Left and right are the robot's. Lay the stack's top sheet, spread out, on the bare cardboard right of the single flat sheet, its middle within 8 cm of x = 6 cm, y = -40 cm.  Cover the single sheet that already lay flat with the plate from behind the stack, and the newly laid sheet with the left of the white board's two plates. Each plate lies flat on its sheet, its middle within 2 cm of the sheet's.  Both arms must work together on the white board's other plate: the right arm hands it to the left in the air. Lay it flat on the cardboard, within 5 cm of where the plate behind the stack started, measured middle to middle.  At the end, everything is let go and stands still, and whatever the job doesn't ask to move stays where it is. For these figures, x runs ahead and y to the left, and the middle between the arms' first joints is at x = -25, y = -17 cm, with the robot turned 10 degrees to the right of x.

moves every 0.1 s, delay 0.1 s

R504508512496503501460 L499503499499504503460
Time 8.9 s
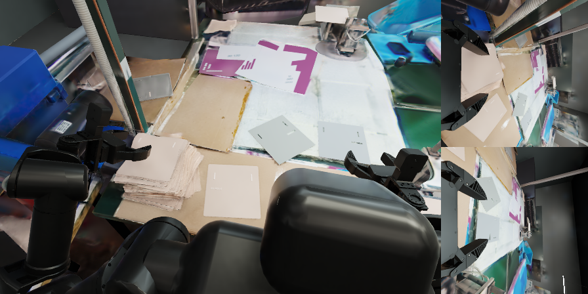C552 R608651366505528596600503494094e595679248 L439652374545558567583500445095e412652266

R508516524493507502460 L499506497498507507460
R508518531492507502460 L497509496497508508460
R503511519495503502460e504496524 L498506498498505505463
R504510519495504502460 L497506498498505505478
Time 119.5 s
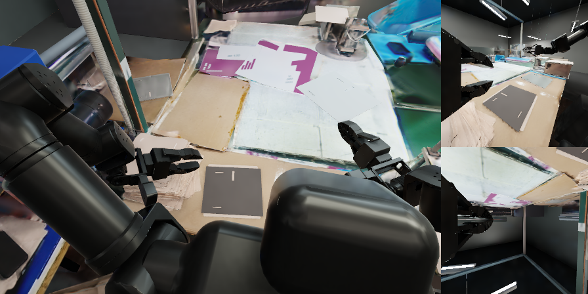C552 R592641384464500593500400500002e656598266 L483660364588532534472595483034e424564312

R465510489500493500499 L504495533505506491500e489534516
R466510489500493500499 L505495534504506491500e493536517
R464510488500492500499e496507513 L505495535504506491500
R466509489500493500499e496508513 L504496534505506491500
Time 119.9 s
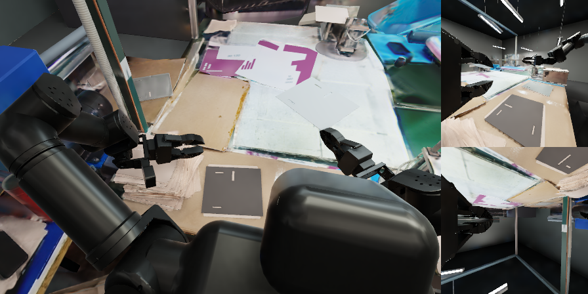C552 R578645379454500589500400500002e654598272 L486658377595517527485598492034e422577320

R466510489499493501499 L504497533504507491500
R464509488500492501499 L505498533504507492500
R466509488500493500499 L506499533504506492500e520541525
R466510488500493500499 L503502518502503496500e505530510
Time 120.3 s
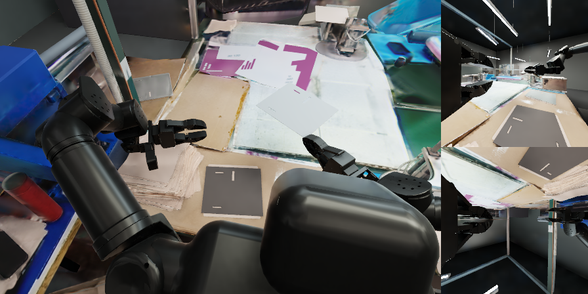C552 R564648375446500584500400500002e652601279 L488655390598502517498600499034e428590331

R465509488500492500499 L499502507
R468509490500493500499 L499499501
R481505494500496500499e496508508
R485504495500497500499e497508505 Le491508495
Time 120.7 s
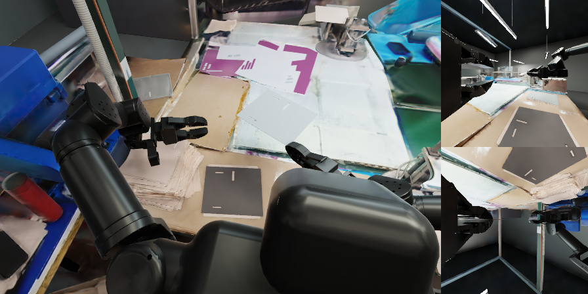C552 R552652371438501578500400500002e648602286 L488655393599500516500600500034e429596333

R486505496500497500499 Le490509494
R484505496500497500499 L499498502
R488503497500498500499
R490502497500498500499
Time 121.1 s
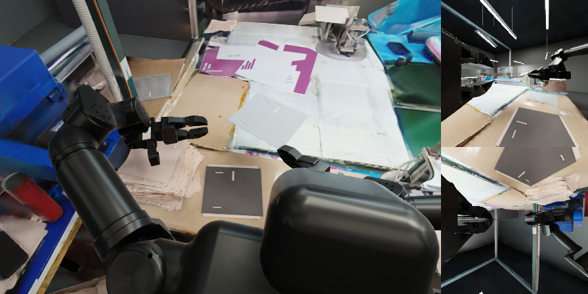C552 R546654369434501576500400501002e646604289 L488655393599499516501600500034e427598332

R492502498 Le492508495
R494502498500499500499 Le492509495
R495502498500498500499 L499498501
R494501499
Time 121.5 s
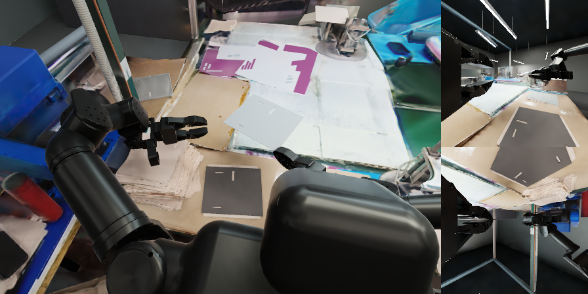C552 R543654368433501574499400501002e645605290 L488655393599499516501600500034e425600331

R495502499
R495502499
R496501499500499501499
R497500499 Le495506497
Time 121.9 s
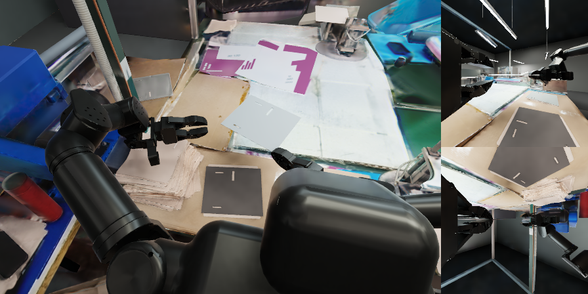C552 R541655367432501573499400501002e644605291 L488655393599499516500600500034e425600330

Le496506497
hold
hold
hold
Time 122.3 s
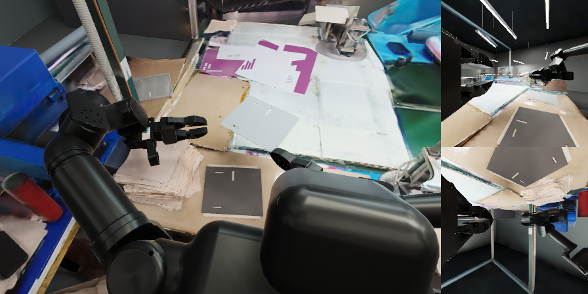C552 R541655367432501573500400501002e644606292 L488655393599499516500600500034e424601330

hold
hold
hold
hold
hold
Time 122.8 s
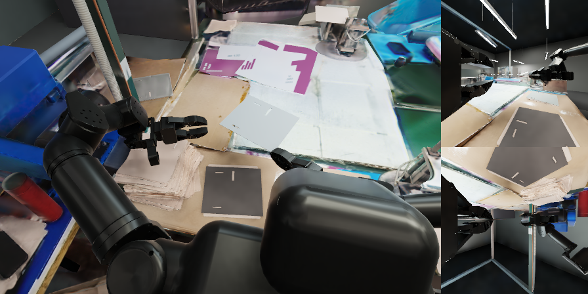C552 R541655367432501573500400501002e644606292 L488655393599500516500600500034e424601330

hold
L511501502
L520501504
L522499503
L512500501
L510500501
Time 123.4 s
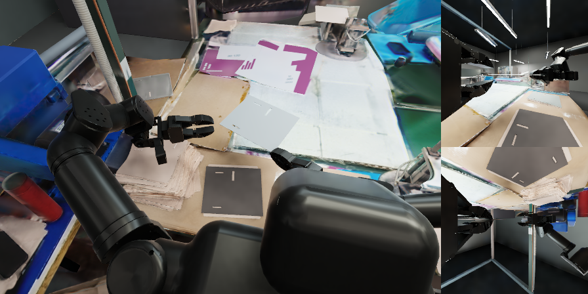C552 R541655367432500573500400501002e644606292 L494655395599500516500600500034e426601331

L512500502
L513499502
L510500501
L508501500
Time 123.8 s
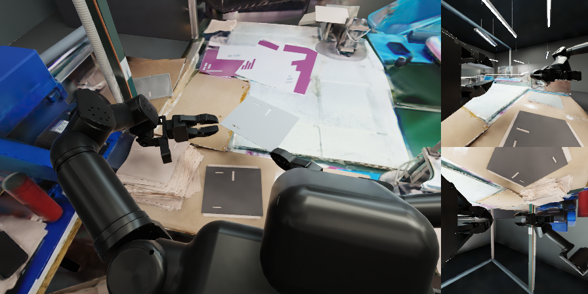C552 R541655367432500573500400501002e644606292 L498655396599500516500600500034e427601332

L507500500
L507500501
L507500501
L507500501
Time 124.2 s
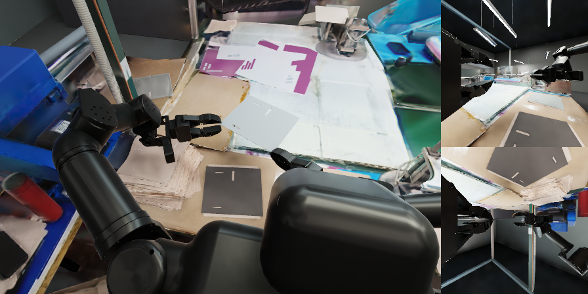C552 R541655367432500573500400501002e644606292 L500656396599500516500600500034e428601333

L504500500
L503500500500501500465
L502500500500500500465
L501499500500500500476
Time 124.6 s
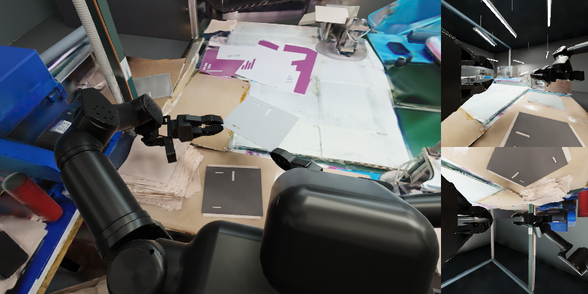C552 R541655367432500573500400501002e644606292 L501656396599500516500600500015e428601333

L500498500500500499494
L501499500
L501499500
hold
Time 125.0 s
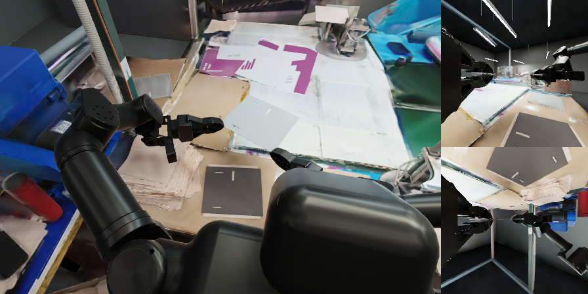C552 R540655367432500573500400501002e644606292 L501656396599500516500600500002e429601333

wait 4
R500500499500500500529
R500500499500500500529
R500500500500500500523
R500500500500500500509
hold
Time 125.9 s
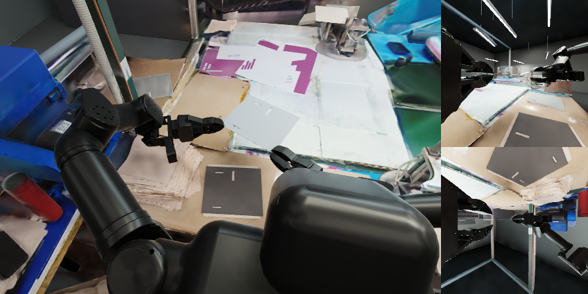C552 R540655367432500573500400501028e644606292 L501656396599499516501600500002e429601333

hold
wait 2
R511500489
R521500478
R520501479
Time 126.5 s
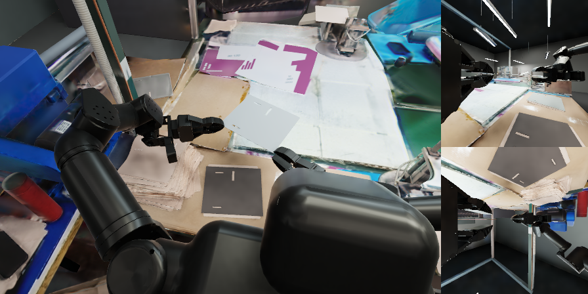C552 R543655364432500573500400500029e646605288 L501656396599499516501600500002e428601333

R522496484 L497502504499495502498
R528492487 L495503508498490503498
R531492489 L494503507497489502499
R531490492 L495503506497489502498
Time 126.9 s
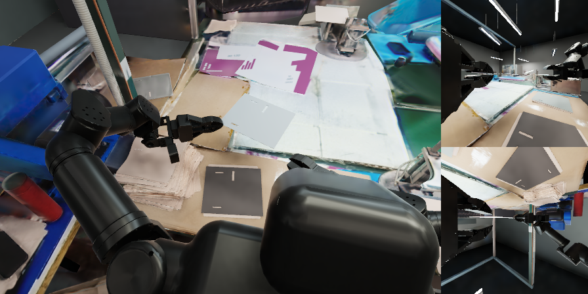C552 R554653358431500573500400501029e653603275 L500657399597503526498600498002e424600330

R533489494 L495503506497489502499
R535488497e511506452 L495502506497489502498
R536489498e508511451 L496502507497489502498
R537487498 L495502507497489502499
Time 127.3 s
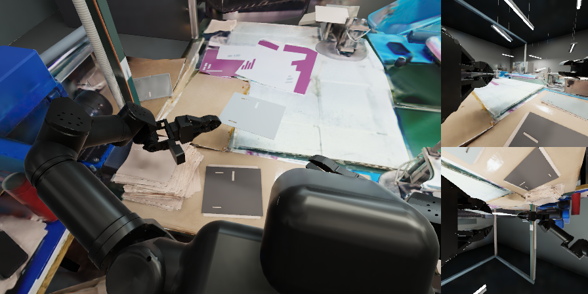C552 R566649354431501572501400501029e658603257 L498658403591508541495600493002e417598323

R537487498 L495503506497489503498
R523492501 L495503508496487503498
R509497503 L494503510496484503498
L494503509496483503498
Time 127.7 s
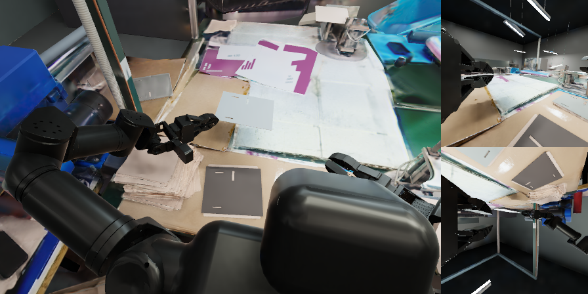C552 R577645353432500573501400501029e659607244 L495660407580515558491599487002e412598317

L495503508496484503498
L496503509496484503498
L495504510495484504498
L496504509495484504498
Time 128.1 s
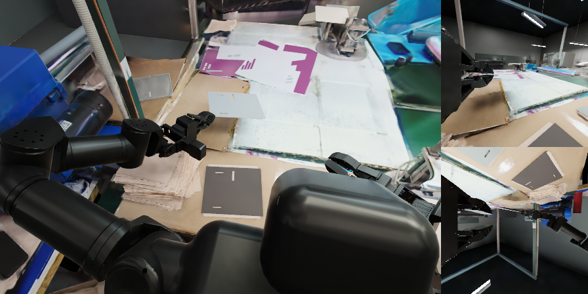C552 R577645353431500573500400501029e659607244 L491662413561523575490597478002e409598312

L496502510496484503498
L497504508496485504498e510496513
L496506508496485504498
L498506509496485504498
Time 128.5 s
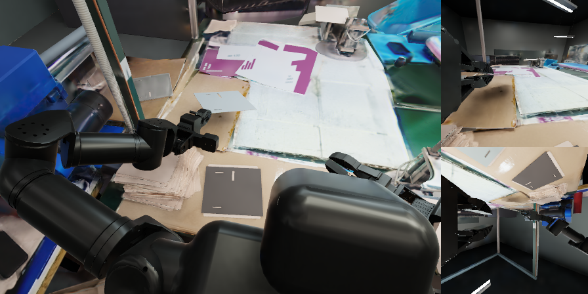C552 R577645353432500573500400501029e659607244 L487663418539531587492595469002e412596316

L497505510496484504498
L497505510496484504498
L497505510496485504498
L499516506497492503498
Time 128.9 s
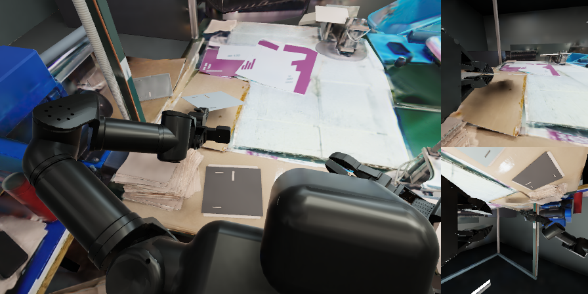C552 R577645353432500573500400501029e659607244 L484665422515539591495592461002e421594326

L501528501498498501499
L497538493492499501498
L498536489487500502499
L498535488483500502498
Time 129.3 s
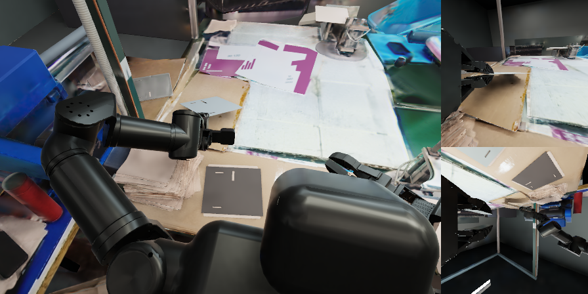C552 R577645353432500573500400501029e659607244 L485675423510546589495589455003e426597331

L497534489483500502500
L497523493489500502495
L496521494491499502494
L496522493490499502493
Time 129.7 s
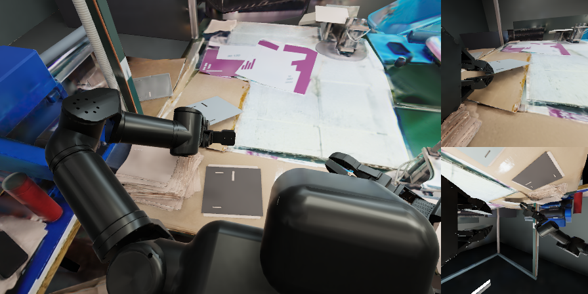C552 R577645353432500573500400501029e659607244 L485684420509561579493579439008e428595332

L496522493490500501492
L496519493492500501492
L496516494494500501491
L497515495494500501490
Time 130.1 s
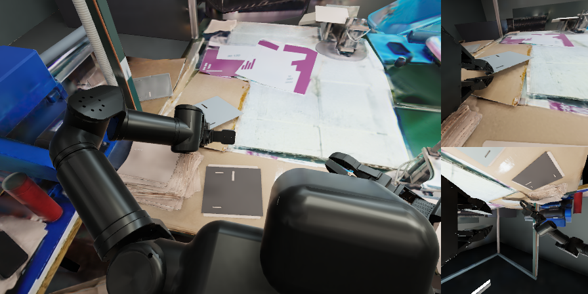C552 R577645353432500573500400501029e659607244 L485689419508568572493573432010e430595333

L497515494495500501490
L497513494496500501490
L497514494495499501490
L497514494495499502490
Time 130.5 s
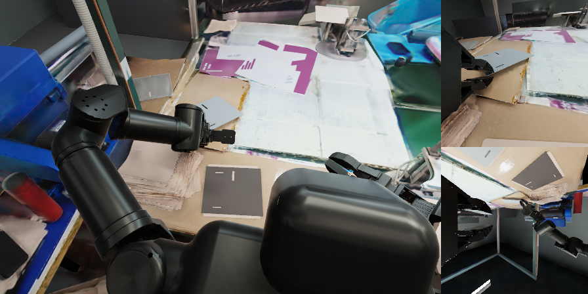C552 R577645353432500573500400501029e659607244 L485692419508571570492570429011e431595334

L496514493495500501490
L496512493496500501490e498506500
L496510494497500501514
L497508494497499501512
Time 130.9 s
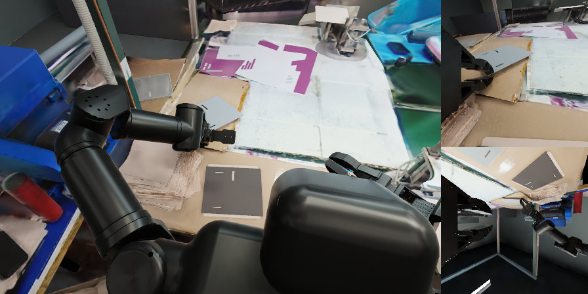C552 R577645353432500573500400501029e659607244 L484694418508574567492567427012e432596335

L497506496498499500510
L499503499
L499502499
hold
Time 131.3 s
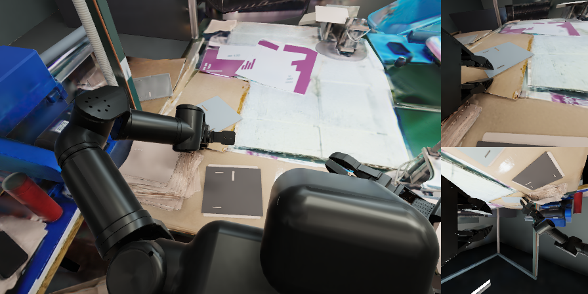C552 R577645353432500573500400501029e659607244 L484695417507575566492566425023e431596334

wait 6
L499495489
L498490477
L500471482
L501455491
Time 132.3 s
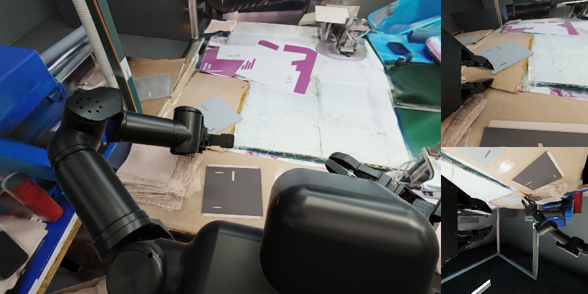C552 R577645353432500573500400501029e659607244 L483693411506576565492565424023e428594332

L501446496
L499448492
L495454481
L492459472
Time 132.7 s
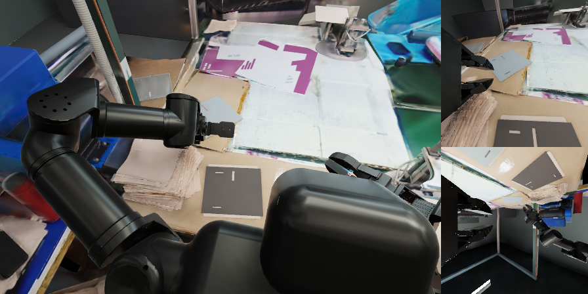C552 R577645353432500573500400501029e659607244 L482674407507576565492565424023e422587325

L492469469
L493476473
L493482476
L496488486
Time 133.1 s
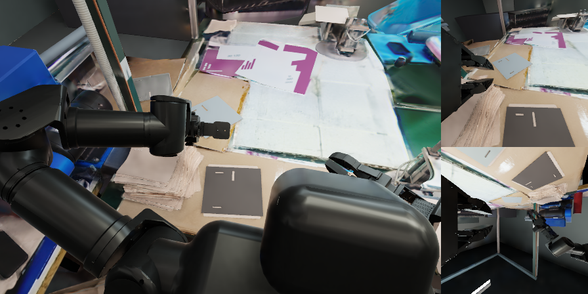C552 R577645353432500573500400501029e659607244 L478663395507576565492565425023e414584315

L497490489
L496491487
L497491488
L498491491
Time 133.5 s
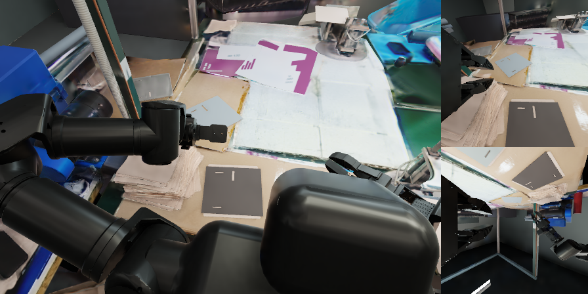C552 R577645353432500573500400501029e659607244 L476660390507576565492565425023e410585310

L498493492
L498494494
L498495495
L499496496
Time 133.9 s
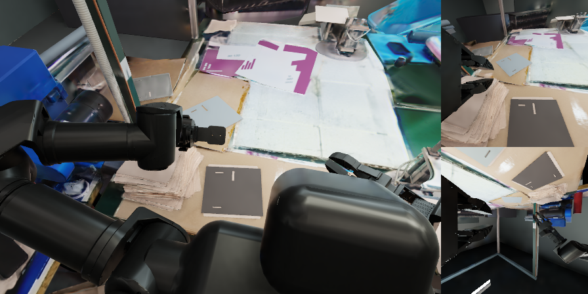C552 R577645353432500573500400501029e659607244 L475658387507576565492565425023e408586307

L499496496
L499496495
L499496496
L499497498
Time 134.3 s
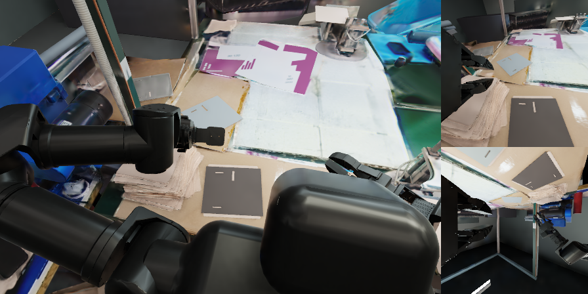C552 R577645353432500573500400501029e659607244 L474656385507576565492565425023e407587305

L499498499
hold
hold
hold
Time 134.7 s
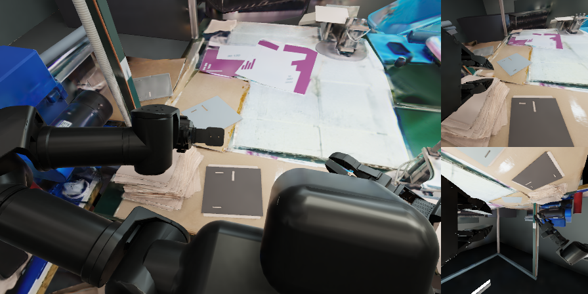C552 R577645353432500573500400501029e659607244 L474656384507576565492565425023e406587305

hold
hold
hold
hold
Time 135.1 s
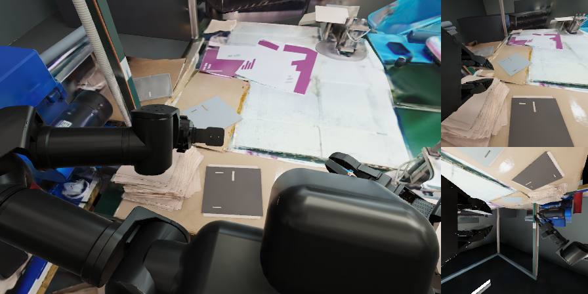C552 R577645353432500573500400501029e659607244 L474656384507575565492566425023e406587305

hold
hold
hold
hold
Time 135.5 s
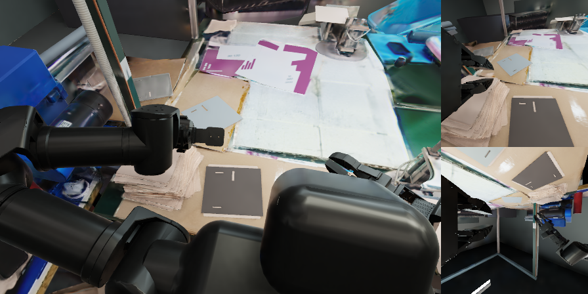C552 R577645353432500573500400501029e659607244 L474656384507575565492566425023e406587305

hold
hold
hold
hold
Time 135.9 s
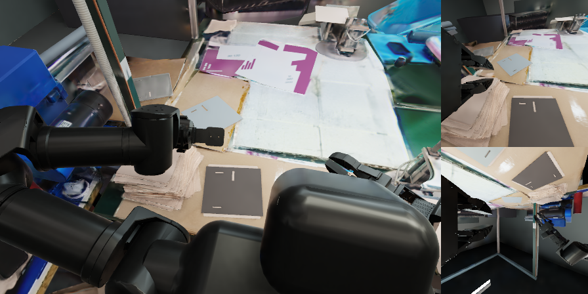C552 R577645353432500573500400501029e659607244 L474656384507575565492566425023e406587305

done
